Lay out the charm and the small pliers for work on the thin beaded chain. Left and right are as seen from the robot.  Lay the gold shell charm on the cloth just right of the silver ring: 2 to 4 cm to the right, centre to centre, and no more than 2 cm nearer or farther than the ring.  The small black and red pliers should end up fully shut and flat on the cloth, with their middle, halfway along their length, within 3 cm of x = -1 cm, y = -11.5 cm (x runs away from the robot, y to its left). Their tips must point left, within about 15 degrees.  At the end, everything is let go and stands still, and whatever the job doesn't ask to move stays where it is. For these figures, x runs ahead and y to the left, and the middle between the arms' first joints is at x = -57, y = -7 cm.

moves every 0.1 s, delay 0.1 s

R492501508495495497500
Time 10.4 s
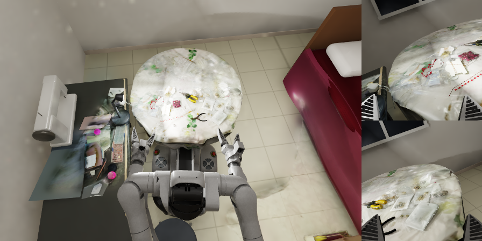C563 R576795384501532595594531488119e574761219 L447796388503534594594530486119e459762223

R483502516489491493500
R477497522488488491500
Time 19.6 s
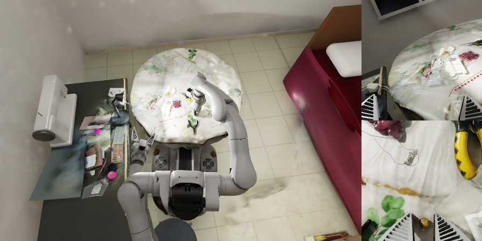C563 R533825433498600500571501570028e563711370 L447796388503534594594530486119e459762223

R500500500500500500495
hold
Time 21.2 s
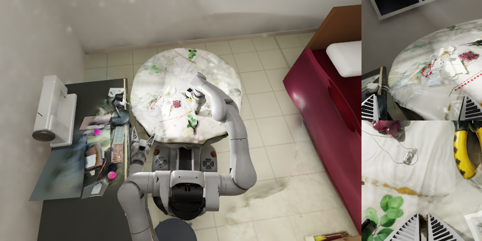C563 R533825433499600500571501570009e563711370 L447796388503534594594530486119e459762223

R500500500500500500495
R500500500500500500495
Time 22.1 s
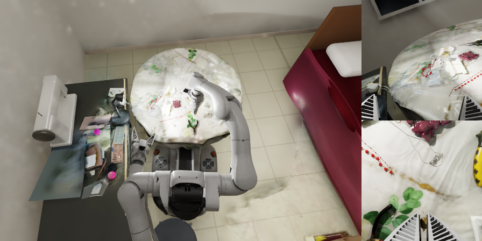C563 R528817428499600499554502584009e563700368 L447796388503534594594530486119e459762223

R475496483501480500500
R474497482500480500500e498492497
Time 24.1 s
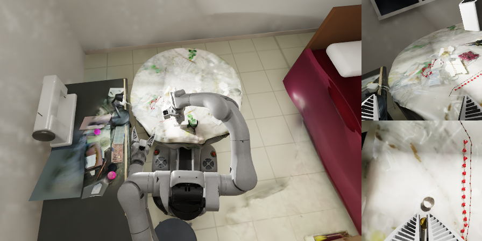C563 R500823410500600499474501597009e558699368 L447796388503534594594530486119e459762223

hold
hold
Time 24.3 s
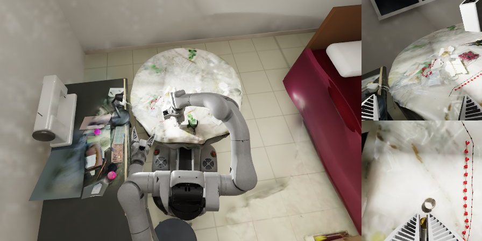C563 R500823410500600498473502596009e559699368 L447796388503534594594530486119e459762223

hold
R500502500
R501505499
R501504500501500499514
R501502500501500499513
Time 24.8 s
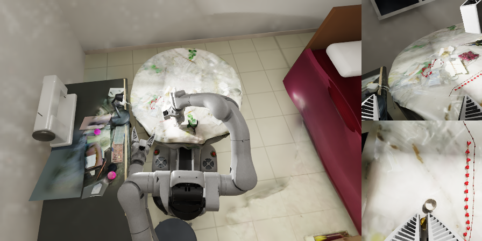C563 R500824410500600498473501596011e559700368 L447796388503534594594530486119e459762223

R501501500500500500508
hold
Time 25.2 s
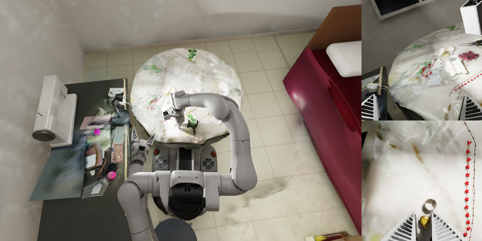C563 R500824410500600499473501596020e559700368 L447796388503534594594530486119e459762223

R501492500500497500500
R501484500500494500500
R503480503501488500500
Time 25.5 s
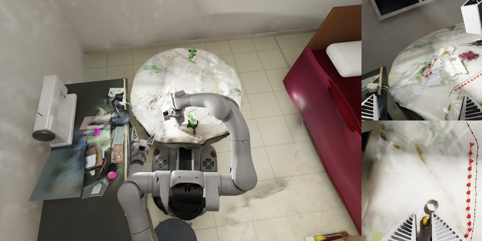C563 R500823409500600498470502596020e559699367 L447796388503534594594530486119e459762223

R505481504501483500500
R508484503500482500500e515491499
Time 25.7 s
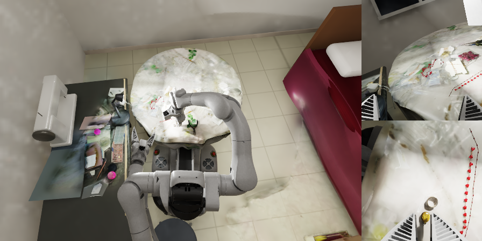C563 R500820410500600499461501592020e561696367 L447796388503534594594530486119e459762223

R510485504500482500500e517494499
R510489503500482501540
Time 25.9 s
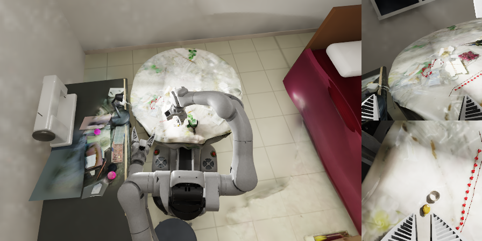C563 R503817411501600499449502586020e563694366 L447796388503534594594530486119e459762223

R511491503500481501540
R516494504500481500540
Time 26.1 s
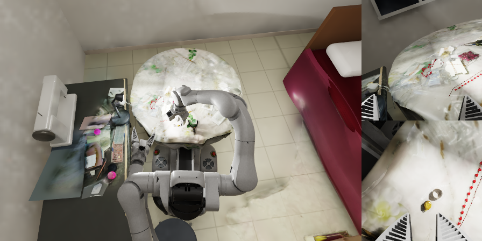C563 R504815411501600499438501579046e567693366 L447796388503534594594530486119e459762223

R516496504500481500531
R516497503500481500521
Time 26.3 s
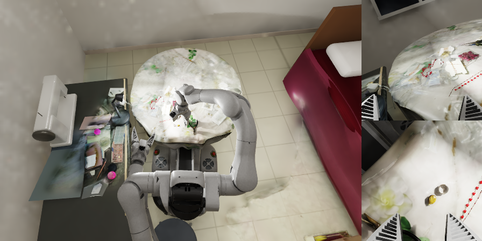C563 R507815412501600499428501569072e570692366 L447796388503534594594530486119e459762223

R515498503499482500508
R515498503499482500500e516506501
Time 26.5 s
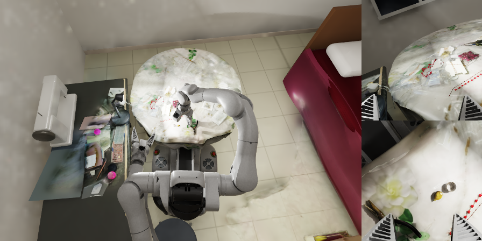C563 R511814412501600499417502556085e573693366 L447796388503534594594530486119e459762223

R516499505500481500500
R514500503500481501500
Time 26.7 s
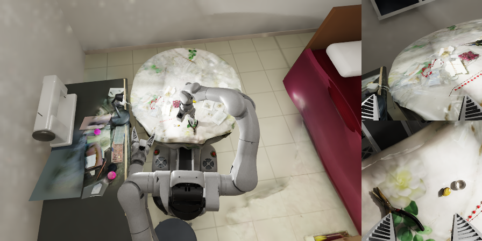C563 R514814413502600500412502547085e575693366 L447796388503534594594530486119e459762223

R513499503499482501500
R515500504499482501500
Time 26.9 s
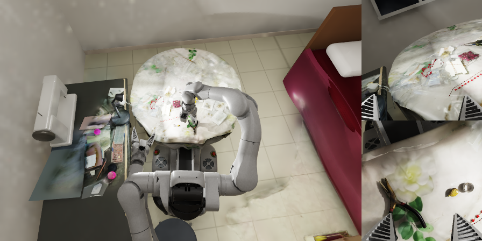C563 R516814414502600500406502535085e577694366 L447796388503534594594530486119e459762223

R515502504500482501500
R515504503500482500500
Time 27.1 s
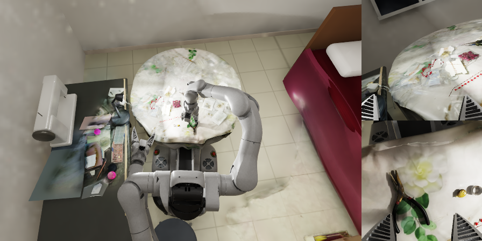C563 R519814414501600500402501522085e579695366 L447796388503534594594530486119e459762223

R513505503499483500500
R508504502499489500500e506511502
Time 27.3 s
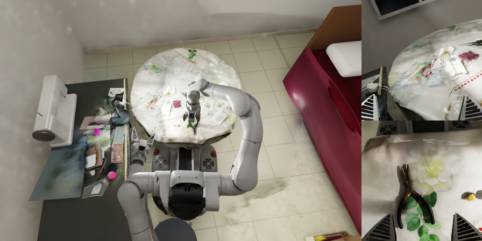C563 R522815415502600500400502509085e581697366 L447796388503534594594530486119e459762223

R504506500500494501500
R501506500500495501500
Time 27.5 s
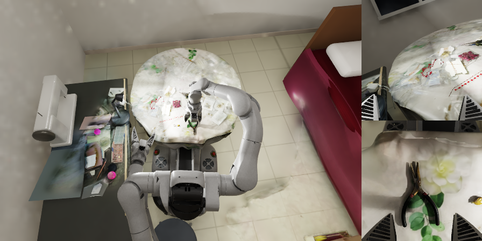C563 R523816415502600500400502502085e581699366 L447796388503534594594530486119e459762223

R501506499499495500500
R500505501500496500500
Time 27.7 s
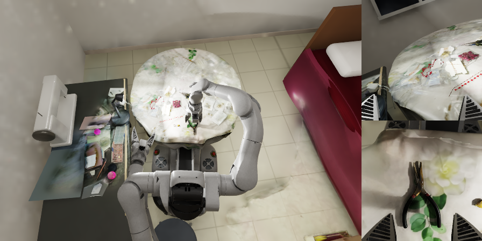C563 R524818415502600500400502499085e582700366 L447796388503534594594530486119e459762223

R499505501500496501500
R499505500500496501500
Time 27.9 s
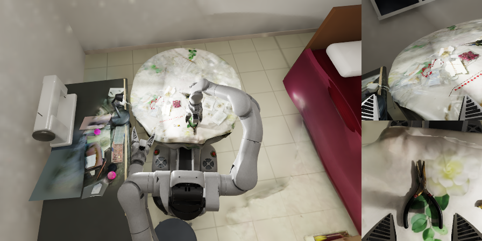C563 R525819415502600500400502496085e582701367 L447796388503534594594530486119e459762223

R500504500500496501500
R499502501
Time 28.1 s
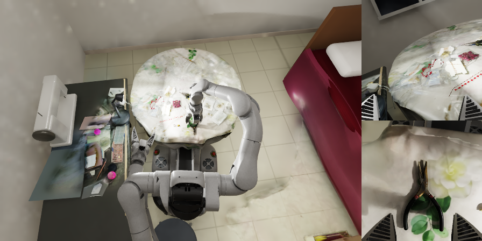C563 R525820415502600500400502493085e582701367 L447796388503534594594530486119e459762223

R498500501
R497499501
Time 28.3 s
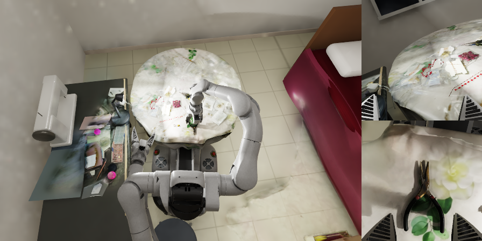C563 R525820415502600500400502492085e582702367 L447796388503534594594530486119e459762223

R498498501
R498498501
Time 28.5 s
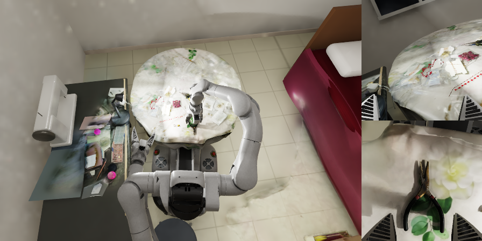C563 R525820415502600500400502492085e582702367 L447796388503534594594530486119e459762223

hold
hold
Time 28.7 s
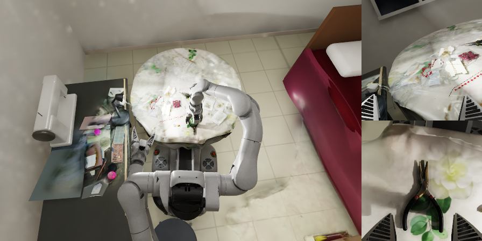C563 R525820415501600500400501492085e582702367 L447796388503534594594530486119e459762223

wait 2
R500503500500501500500
R500506501
R500507501
R500507501500502499500
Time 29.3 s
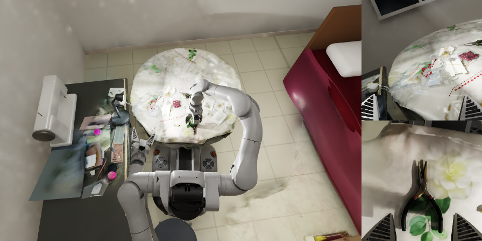C563 R524821415501600500400501492085e582703367 L447796388503534594594530486119e459762223

R500507501
R501507500
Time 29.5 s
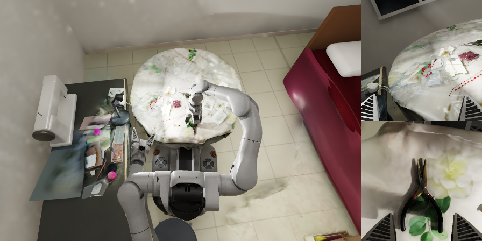C563 R524822416501600500400501493085e582703367 L447796388503534594594530486119e459762223

R502506499
R502504500500500500495
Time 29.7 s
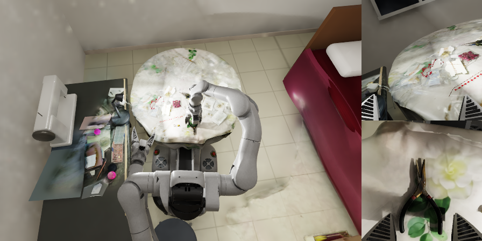C563 R524823416501600500400501493085e581704368 L447796388503534594594530486119e459762223

R502503500500500500495
R503503499500500500491
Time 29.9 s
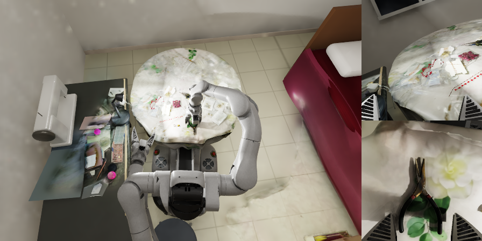C563 R524823416501600500400501493082e581704368 L447796388503534594594530486119e459762223

R503502499500500499491
R503502499500501499491
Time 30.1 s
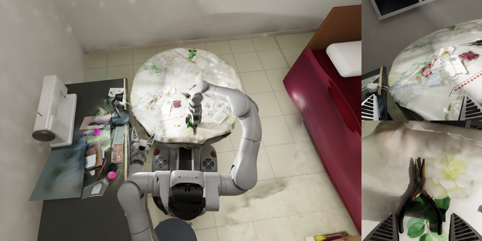C563 R524823416501600500400501493074e582704368 L447796388503534594594530486119e459762223

R501501500500501500491
R501501500500500500491
